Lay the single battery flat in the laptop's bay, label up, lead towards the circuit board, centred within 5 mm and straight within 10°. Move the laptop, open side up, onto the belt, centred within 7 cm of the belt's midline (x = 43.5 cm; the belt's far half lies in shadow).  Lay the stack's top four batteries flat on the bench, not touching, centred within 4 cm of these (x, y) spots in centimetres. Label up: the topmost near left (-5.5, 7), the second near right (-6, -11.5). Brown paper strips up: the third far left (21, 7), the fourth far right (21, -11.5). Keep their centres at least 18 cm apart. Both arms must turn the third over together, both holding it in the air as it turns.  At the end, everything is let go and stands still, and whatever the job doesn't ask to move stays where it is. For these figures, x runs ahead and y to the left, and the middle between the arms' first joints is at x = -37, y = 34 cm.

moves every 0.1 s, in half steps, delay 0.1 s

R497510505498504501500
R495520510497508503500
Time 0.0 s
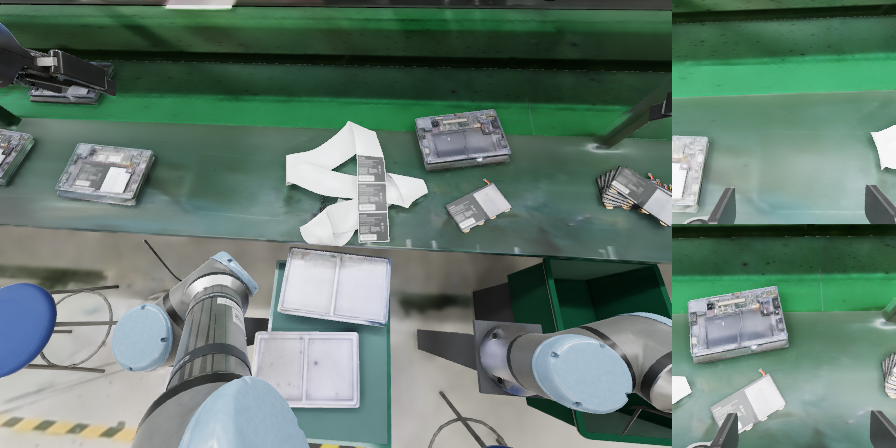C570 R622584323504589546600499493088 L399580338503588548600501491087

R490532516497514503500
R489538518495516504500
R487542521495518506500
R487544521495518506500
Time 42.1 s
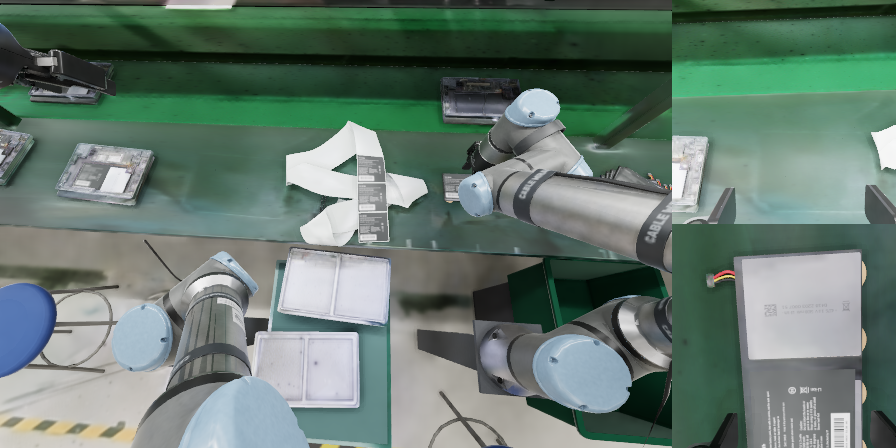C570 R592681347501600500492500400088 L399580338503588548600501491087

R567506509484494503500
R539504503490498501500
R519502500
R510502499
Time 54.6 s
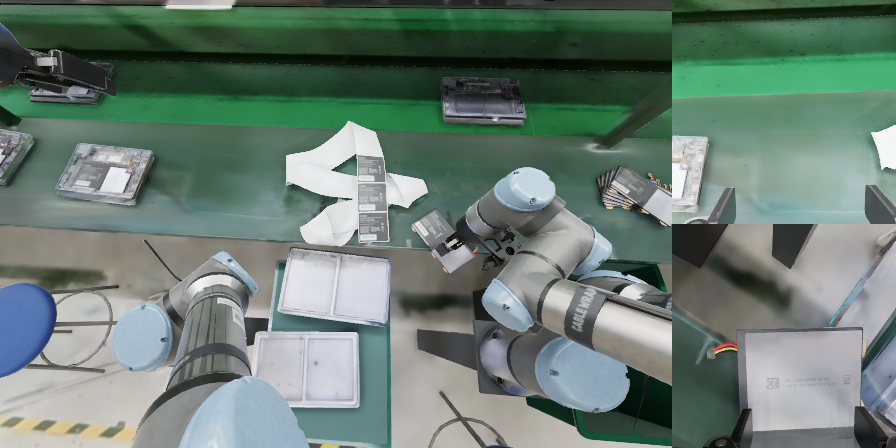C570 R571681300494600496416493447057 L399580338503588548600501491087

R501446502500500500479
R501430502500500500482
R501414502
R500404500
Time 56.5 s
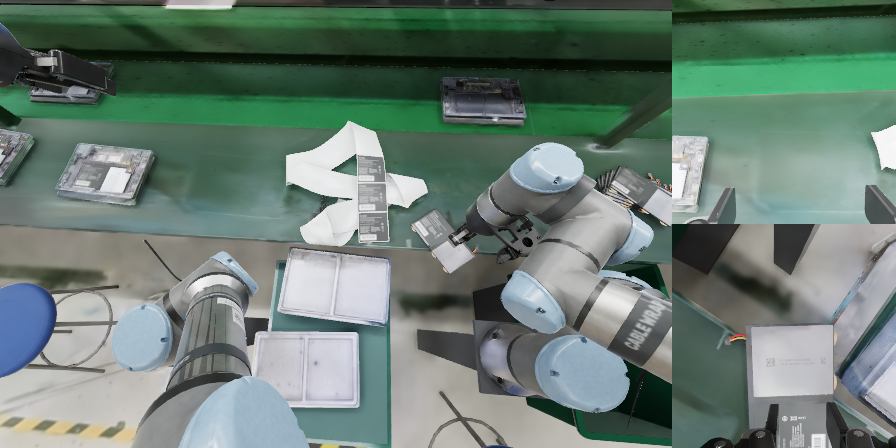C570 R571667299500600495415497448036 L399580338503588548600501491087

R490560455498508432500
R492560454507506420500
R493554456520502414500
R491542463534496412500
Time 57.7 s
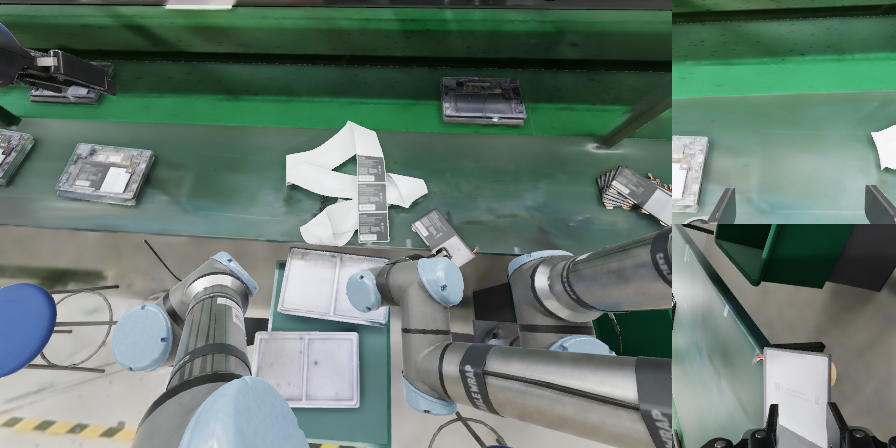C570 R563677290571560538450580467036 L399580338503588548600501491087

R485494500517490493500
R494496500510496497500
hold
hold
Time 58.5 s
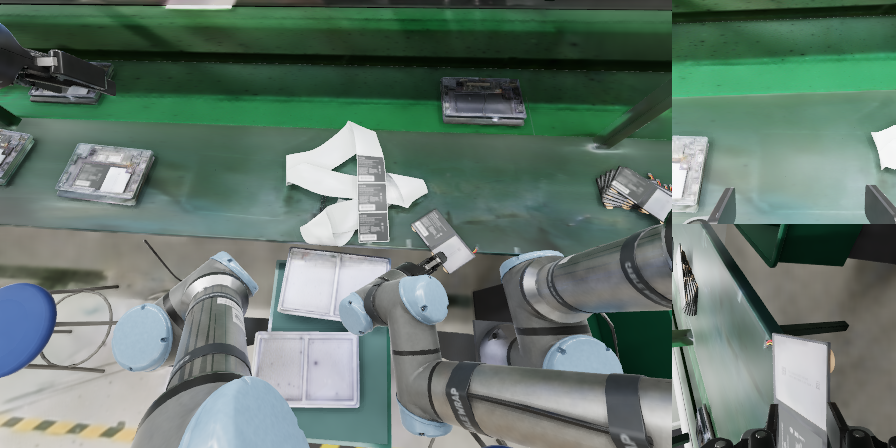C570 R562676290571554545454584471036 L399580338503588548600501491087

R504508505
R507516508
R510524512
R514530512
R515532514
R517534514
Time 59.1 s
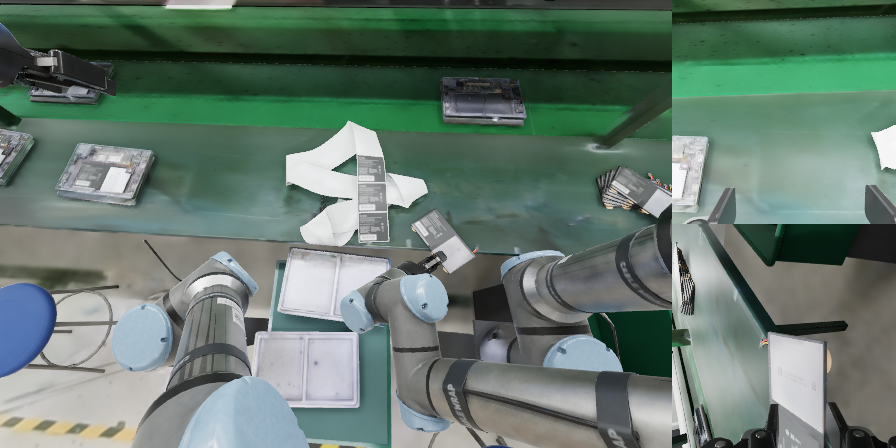C570 R562679291571554545454584471036 L399580338503588548600501491087

R517532516
R519530515
R521526513
R521524513
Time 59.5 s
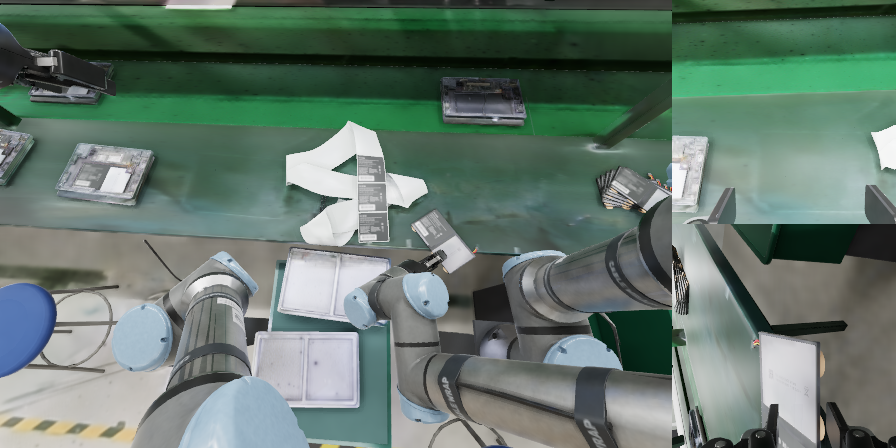C570 R564683293571554545454584471036 L399580338503588548600501491087

R522518512
R523514514
R518510511
R513506509
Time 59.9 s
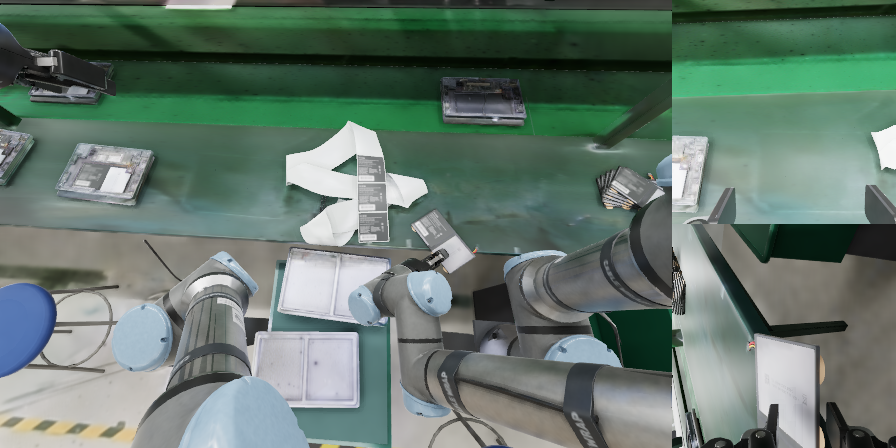C570 R567685294571554545454584471036 L399580338503588548600501491087

R507494504499498498465
R500482500499498498465
R497478497499498498465
R494476495
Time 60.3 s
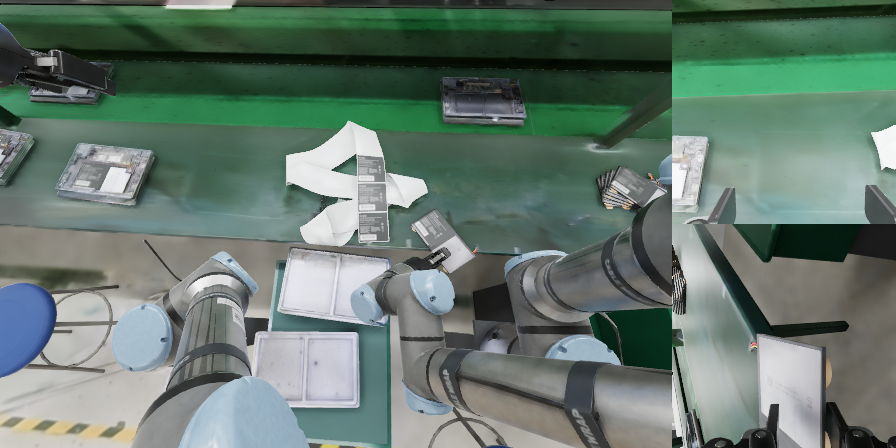C570 R567684295571554545455584471021 L399580338503588548600501491087

R495474497500500500480
R498472499501500502489
R502468501501500502490
R506466505501500502490
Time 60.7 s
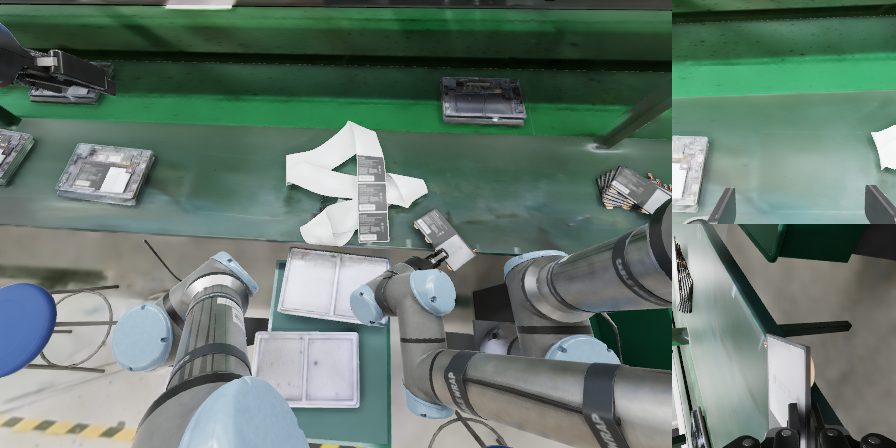C570 R567681295571554545455584471009 L399580338503588548600501491087

R510464505
R513462509
R516464510
R518464511498500501494
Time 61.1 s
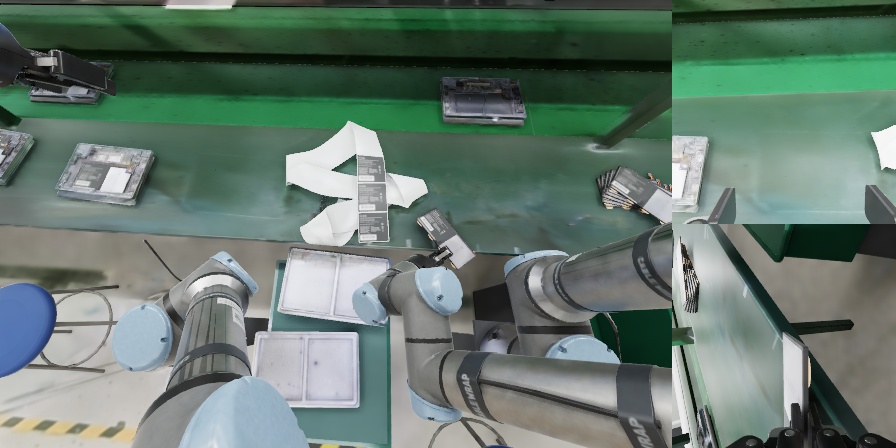C570 R568676295571554546454584471006 L399580338503588548600501491087

R514458510498500501495
R511452507500500500495
R506460505
R502472501
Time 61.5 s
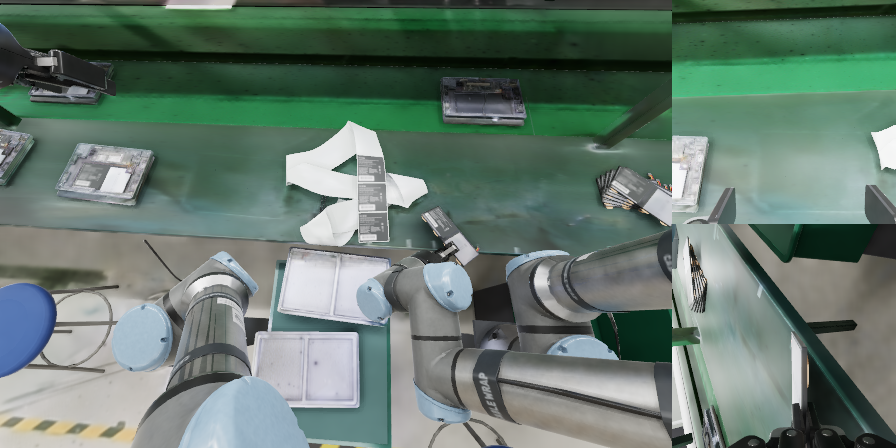C570 R570671296571554546454584471005 L399580338503588548600501491087

R502482501
R500492500
R500496500
hold
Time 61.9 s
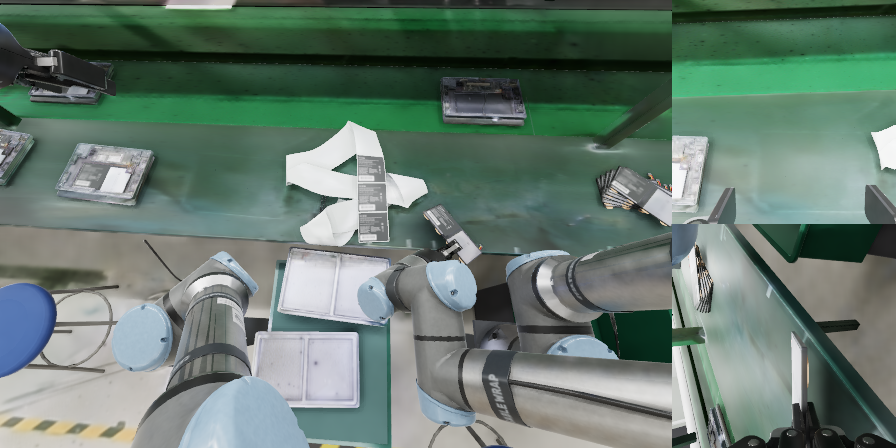C570 R570669296571554546455584471005 L399580338503588548600501491087

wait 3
R501500504498500501496
R503500516494494502496
R508502533491488505496
R513500555488480508496
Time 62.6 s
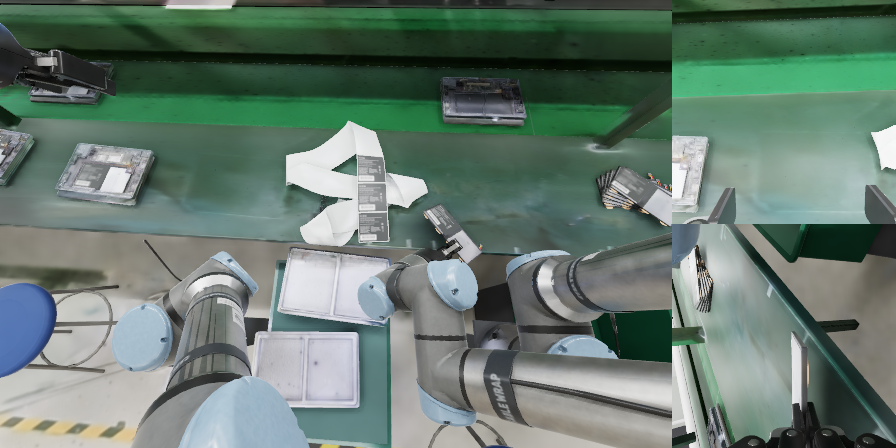C570 R570669297570555546454583470005 L399580338503588548600501491087

R522498573486472510496
R530492591487466512496
R539484605489462512496
R550472614493458511496
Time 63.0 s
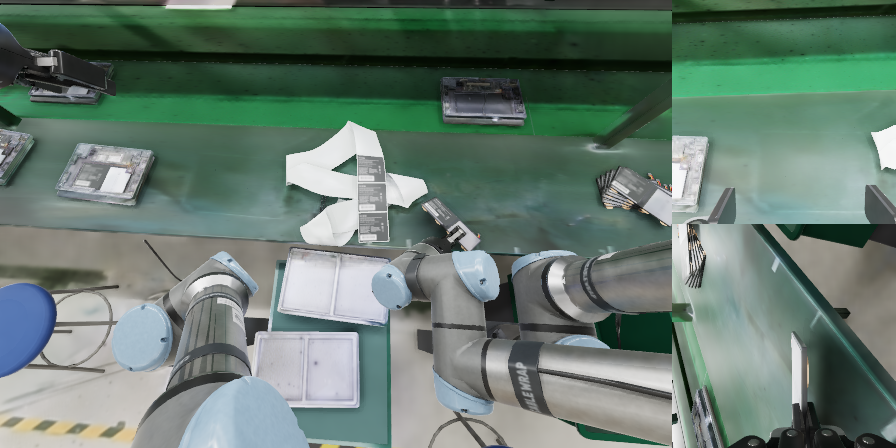C570 R572669307561561550454579459005 L399580338503588548600501491087

R561460617498456507496
R573450616503456503496
R585440608510460497496
R593434597513464494496
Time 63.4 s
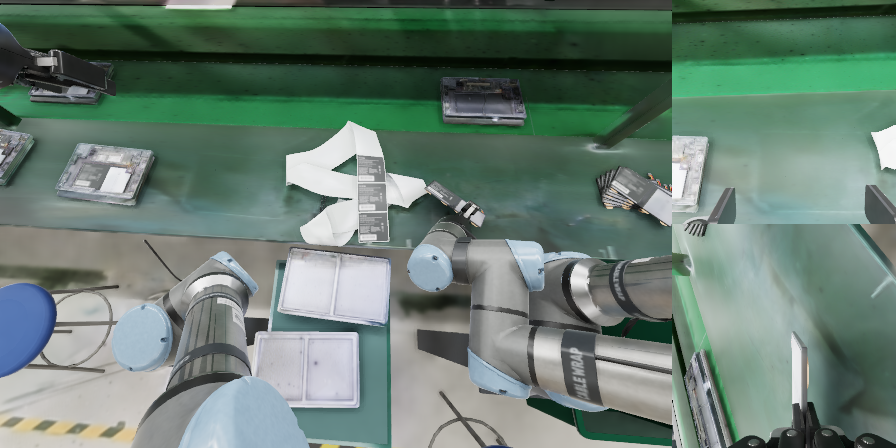C570 R579664321549563560460577451005 L399580338503588548600501491087

R595432584516470491496
R592434568515476489496
R583444552515482489496
R566456536512488490496
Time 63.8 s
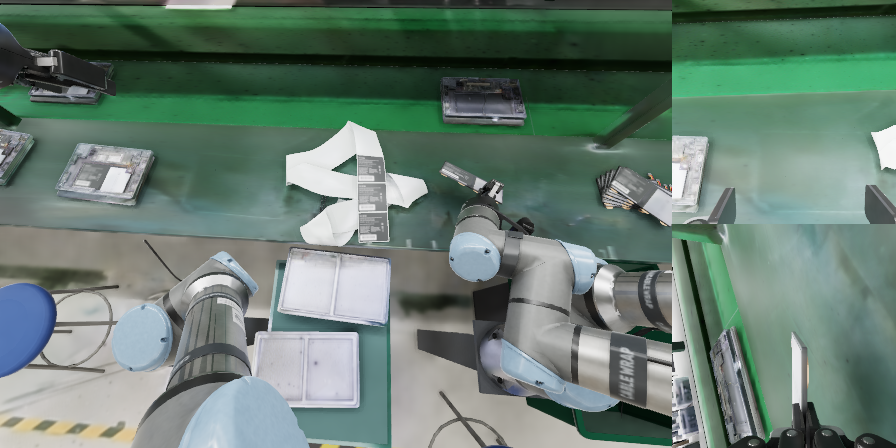C570 R590656331543558569469582451005 L399580338503588548600501491087

R544472522508492493496
R526484511505496496496
R514494506
R507498502
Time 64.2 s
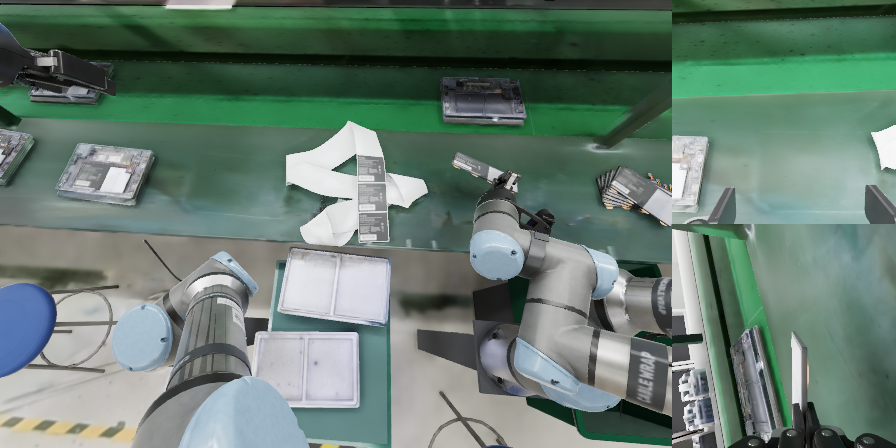C570 R595652333542554573472584453005 L399580338503588548600501491087

R504500501
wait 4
R497502503496502499496
R494502508490502501496
R488504516484504503496
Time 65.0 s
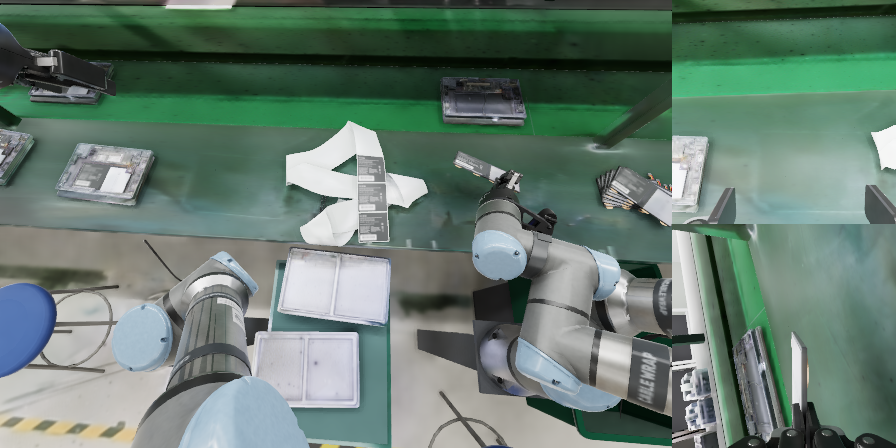C570 R596652334543554572473584453005 L399580338503588548600501491087

R481504527479504506496
R474508539476502510496
R468512554473500513496
R464514574471498515496
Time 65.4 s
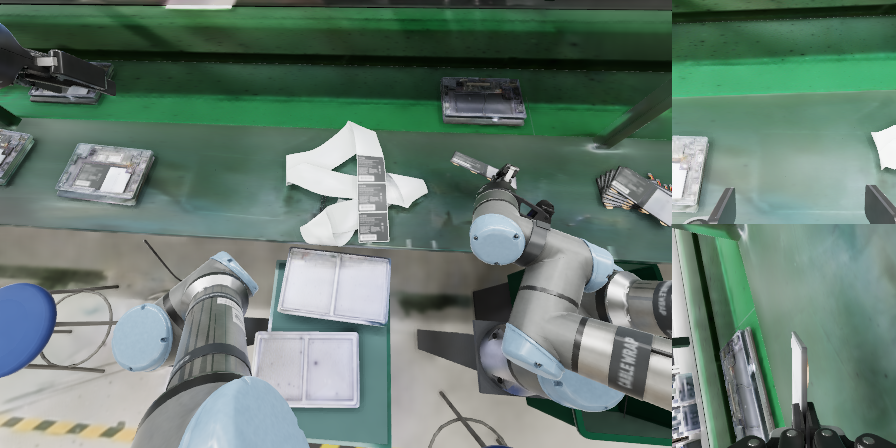C570 R594653337542562566470578446005 L399580338503588548600501491087

R460518594472494517496
R461520617472488519496
R466522640477484522496
R477524664484478522496
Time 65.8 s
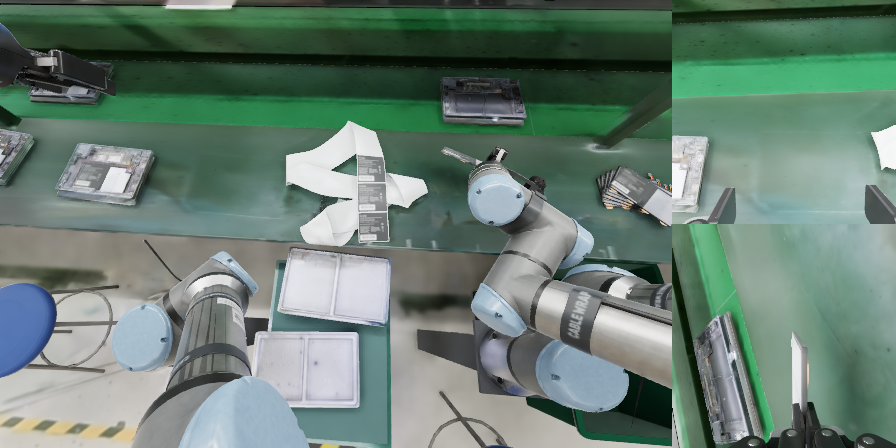C570 R589656348536572559466569436005 L399580338503588548600501491087

R494526684492472521496
R513526699500468519496
R537526708509466516496
R561526711516464512496
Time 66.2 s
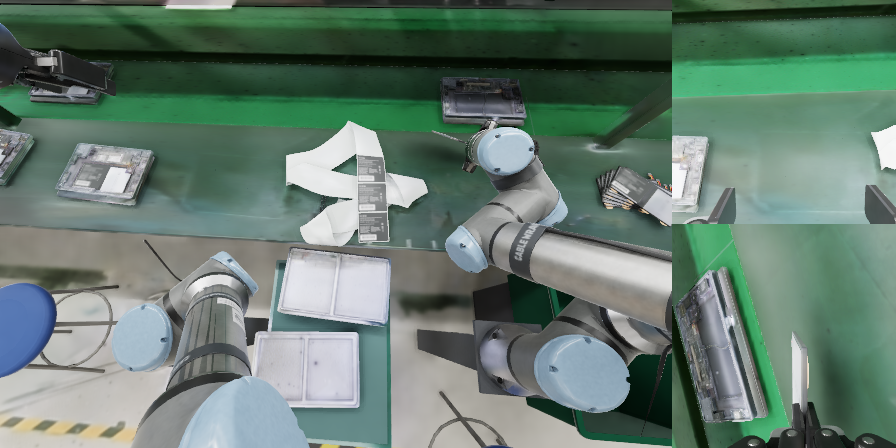C570 R588659370522577559468563429005 L399580338503588548600501491087

R584524706523462506496
R606524694529464499496
R621522676532464494496
R632520656534468489496
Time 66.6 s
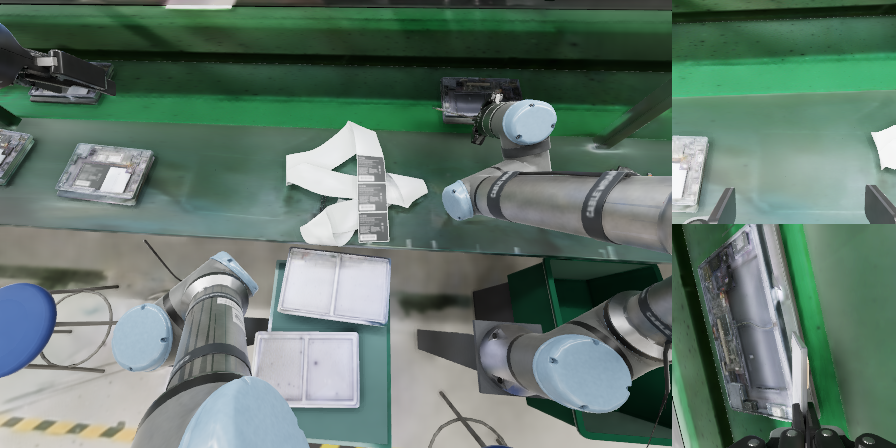C570 R598662394511572569477569431005 L399580338503588548600501491087

R635518632535470485496
R630516609533474484496
R618514585530480482496
R599512562524484484496
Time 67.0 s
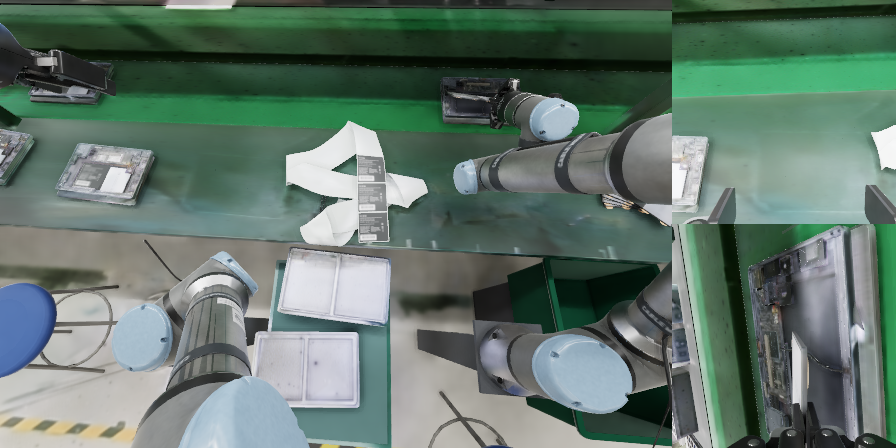C570 R614664410506561579489579440005 L399580338503588548600501491087

R574510542519488486496
R546506526512492492496
R526504515507496496496
R511502509
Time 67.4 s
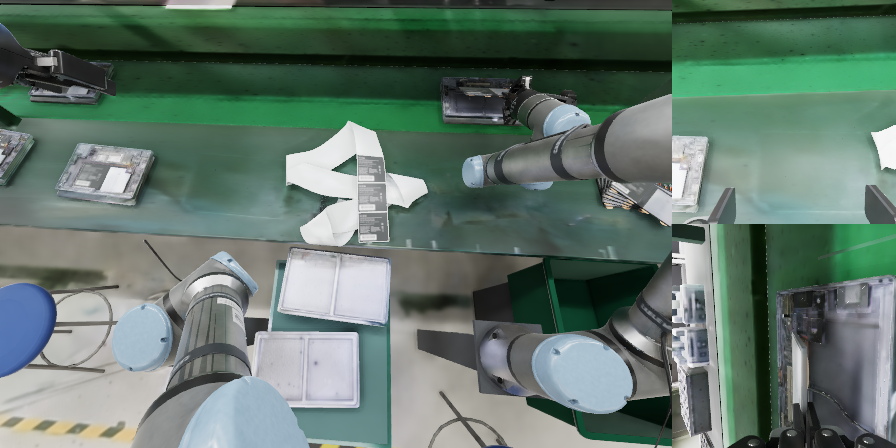C570 R623665414505555583496584445005 L399580338503588548600501491087

R504500505
R501500504
hold
hold
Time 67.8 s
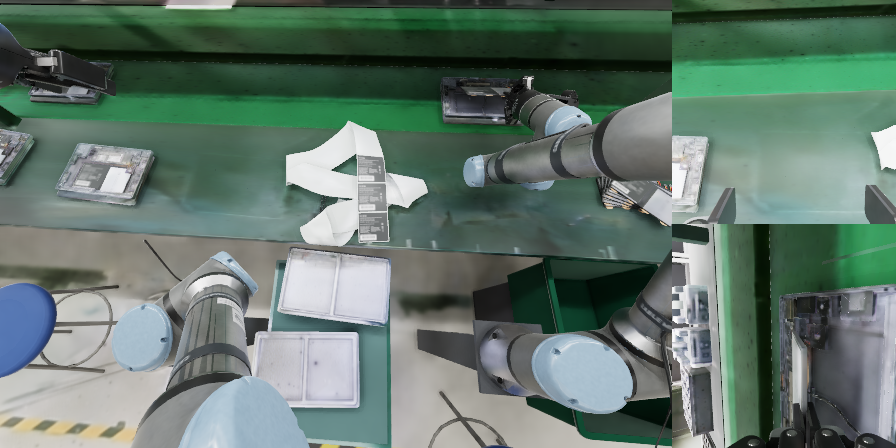C570 R623665415505554584496584446005 L399580338503588548600501491087

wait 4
R500506500
R500512500
R499516502
R499516502
R499516502
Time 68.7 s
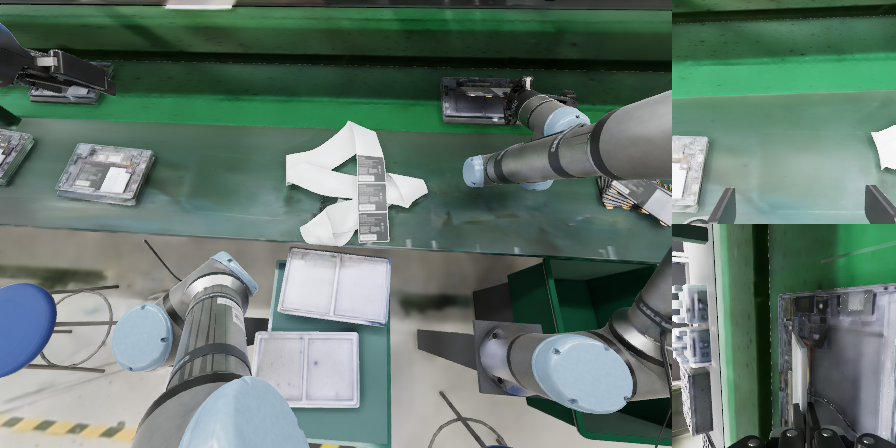C570 R623667415505554584496584446005 L399580338503588548600501491087

R499516502
R498514501
R498514501
R498512501
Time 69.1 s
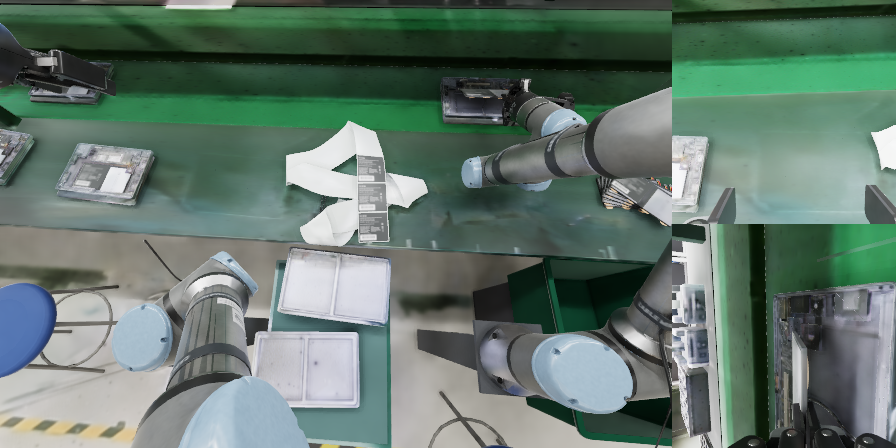C570 R623669415505554584496584446005 L399580338503588548600501491087

R498512501
R498508501
R498508501
R498508501
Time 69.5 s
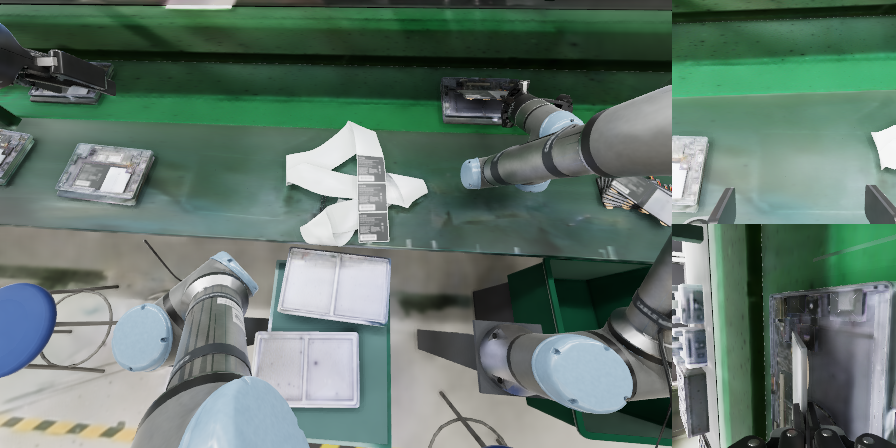C570 R623670415505554584496584446005 L399580338503588548600501491087

R498508501
R498508501
R498508501
R498508501
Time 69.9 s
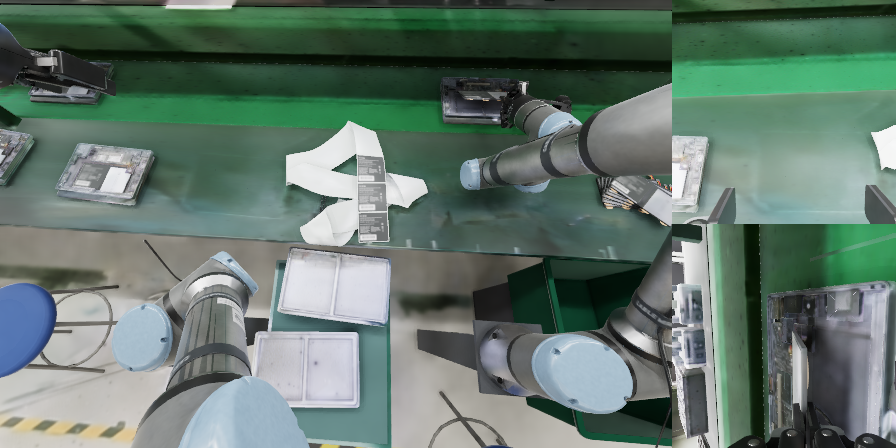C570 R623671415505554584496584446005 L399580338503588548600501491087

R498506501
R498506501
R498506501
R498508501
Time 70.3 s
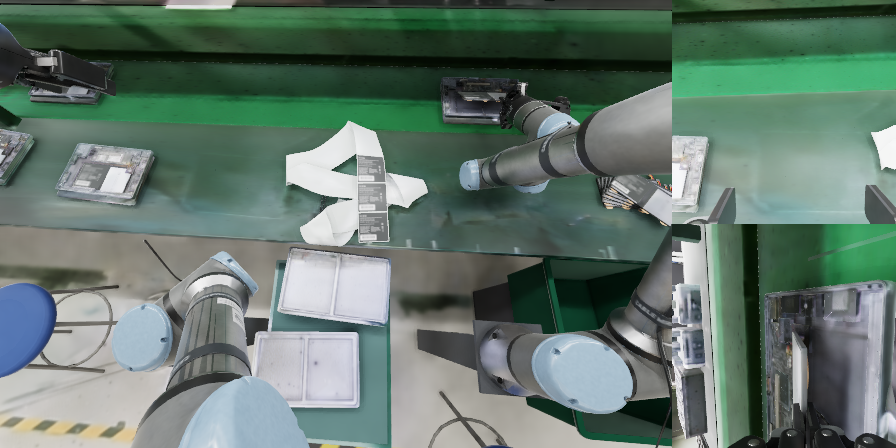C570 R623672415505554584496584446005 L399580338503588548600501491087

R498508501
R498506501
R498504501
hold
